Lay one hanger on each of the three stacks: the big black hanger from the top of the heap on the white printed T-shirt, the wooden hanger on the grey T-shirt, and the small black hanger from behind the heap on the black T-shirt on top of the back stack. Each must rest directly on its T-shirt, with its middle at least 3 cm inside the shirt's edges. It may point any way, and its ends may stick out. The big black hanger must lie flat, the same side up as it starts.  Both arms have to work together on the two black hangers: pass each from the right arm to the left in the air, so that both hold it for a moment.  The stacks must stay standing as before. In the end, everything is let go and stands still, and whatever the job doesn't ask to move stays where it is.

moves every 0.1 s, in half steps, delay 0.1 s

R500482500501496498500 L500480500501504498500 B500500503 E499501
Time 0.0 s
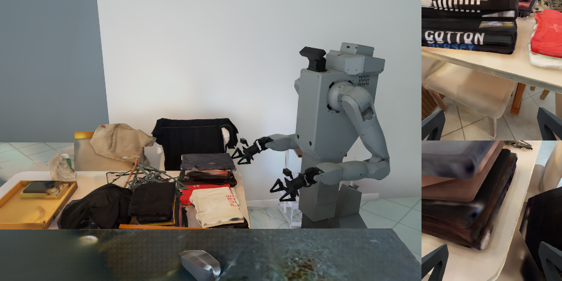C520 R533720773415538465463503593090e683707826 L575718660412535468466500594089e722707721 E500538

R499464502503492499500 L500462504501508496500
R497432501504486500493 L499426504501514498493
R494412504506484500493 L497404503501518496493
R490392503506480500491 L495388502500522496490
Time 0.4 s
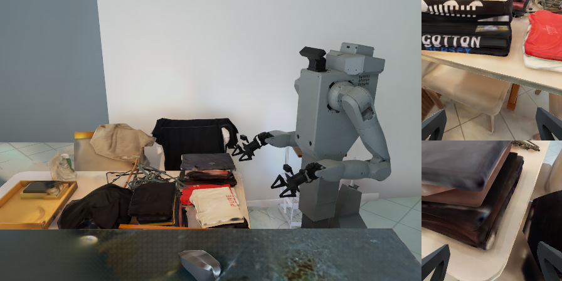C520 R535712773419541459456503590084e680708830 L576711660412540474471499596084e722708717 E500538

R490388503506476500495 L492382505500524496494
R478390518506476500491 L477386511500526494490
R470398529508476501494 L465392515500526494493
R455414547508474501491e374482613 L440400522500530494488e458446219
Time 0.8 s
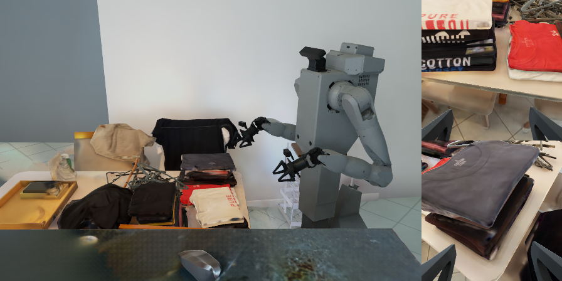C520 R533692774428545447442502581072e666709841 L574691661412545489486498599071e716710700 E500538

R447426557509472499494e369460633 L427408528499532491493e450398165
R444438564510472497490e377446633 L423426535499536485488e439368155
R441444572510474495494e381432635 L413422538501540481492e409346150
R436440574510474497500e385420636 L402412534500542478500e379326149
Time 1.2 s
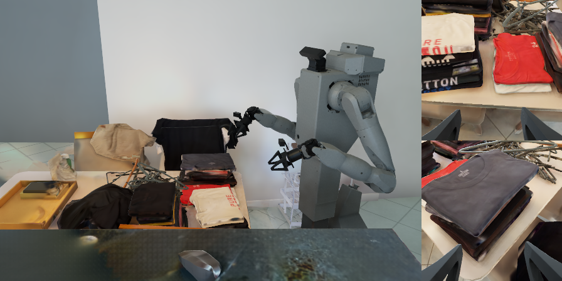C520 R528682781437548438430501572059e648705858 L567680665410544499497496600055e710707676 E500538

R451452556509480499500e412428608 L416424526498536478500e392324184
R450454560509480499494e416416610 L412422525498538476493e373314200
R446452563509478499494e418404610 L406416522497540473493e358302218
R443450566509476499500e419394608 L399410520498540471495e343292236
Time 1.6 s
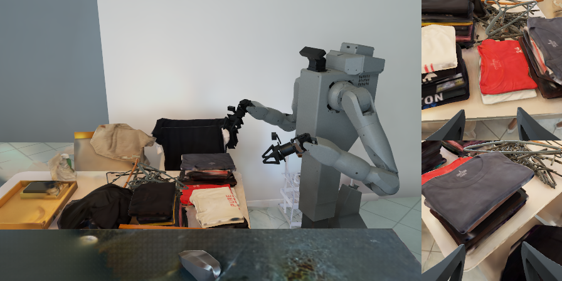C520 R521675789446551433422501563053e635694875 L558673670412546511510495599047e701699654 E500538

R456464550506484500500e441412585 L414422506496532475500e366298270
R446454563507480498494e431386592 L403410508497536473493e346294289
R438446575510472497494e424366593 L392400509496540471493e330274299
R437452577510474495491e429368582 L398402504497538473493e343270315
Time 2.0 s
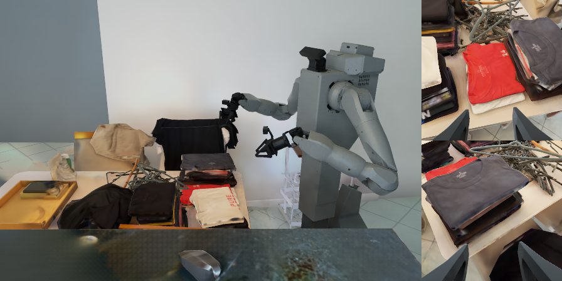C520 R515668797455553428415500553047e625679889 L551667675416550522522494597040e690689637 E500538

R442452570510478497495e436376568 L404408498496534475500e355278335
R450458558507482498500e447392555 L413412493496530475500e370284351
R461468547507486498500e459412540 L420416485498526478500e384292365
R470480534506490500500e473436526 L430422480497522480500e401300377
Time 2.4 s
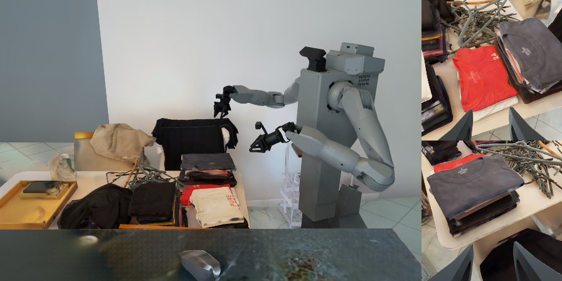C520 R507661807466556425409501542040e616663899 L544663679421553529531493595035e680679627 E500538

R481488523504494500500 L441430476498518482500e420310389
R488496515 L451438471497512484500e438320402
R488496515502498501500 L459446467496508488500e454332412
R485494516502496501500e491470512 L468454467497506490500e469344424
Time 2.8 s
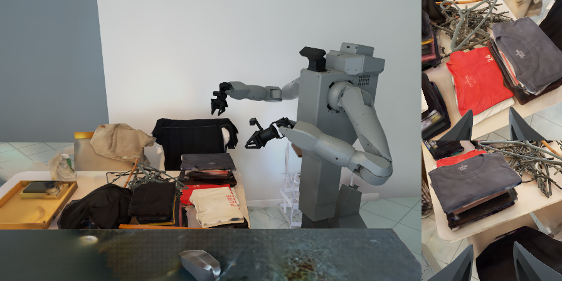C520 R504659810470558425407501537040e612654902 L540659681425556534537492593035e672668619 E500538

R485492516e491464514 L475462465498504493500e480358433
R485490516502498501500 L480466467498500493500e489374443
R491496512 L487472467e495400456
R493500508 L490476471e499424470
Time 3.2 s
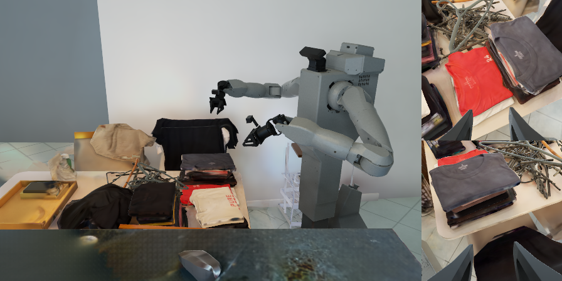C520 R502657812472559424406500535040e611649904 L537656680428559536539491592035e669655612 E500538

R496502505 L492482476e501450479
R497502503 L496486483
R497502503 L498494495
R496502505 L503506503
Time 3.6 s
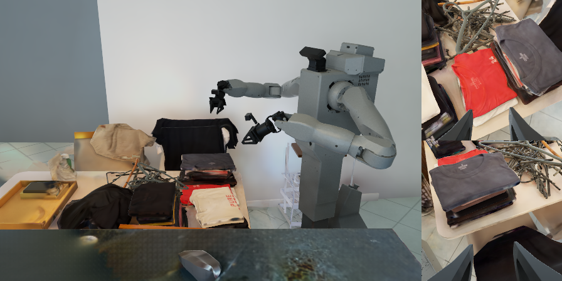C520 R502657813472559424406500535040e611649904 L536653676428560535538492592035e669647609 E500538

R497502503 L502508505
L502508505
L502508505
L500506504
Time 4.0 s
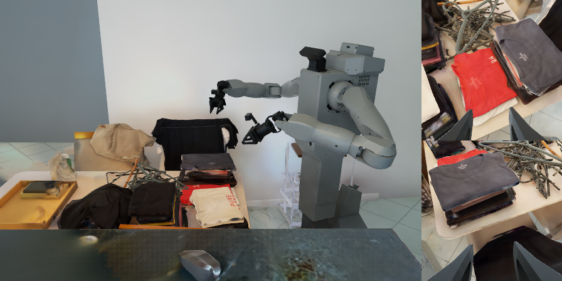C520 R502657813472559424406500535040e611649904 L536653676428560535538492592035e669647609 E500538

L501504503
hold
hold
B505501500
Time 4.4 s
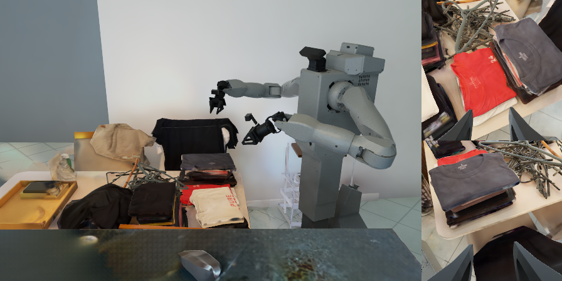C520 R502657813472559424406500535040e611649904 L536653676428560535538492592035e669647609 E500538

B510501500
B515502500
B518503500
B520503500
